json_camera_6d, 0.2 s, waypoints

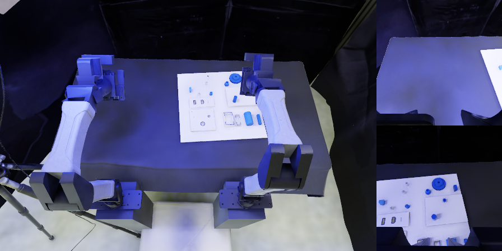R 233 -137 903, 3 -30 95, 100 5 -1, 30. L -278 -117 844, 0 -34 94, 100 2 1, 73. Camera 917, 0 -47 -88
{"right": {"position": [0.233, -0.137, 0.903], "rotation": [0.041, -0.953, -0.301, 0.999, 0.047, -0.014], "gripper": 0.030}, "left": {"position": [-0.278, -0.117, 0.844], "rotation": [0.023, -0.942, -0.336, 1.000, 0.022, 0.008], "gripper": 0.073}}

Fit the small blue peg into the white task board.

{"right": {"position": [0.242, -0.158, 0.949], "rotation": [0.043, -0.957, -0.286, 0.998, 0.052, -0.023], "gripper": 0.032}, "left": {"position": [-0.278, -0.117, 0.844], "rotation": [0.023, -0.942, -0.336, 1.000, 0.022, 0.008], "gripper": 0.073}}
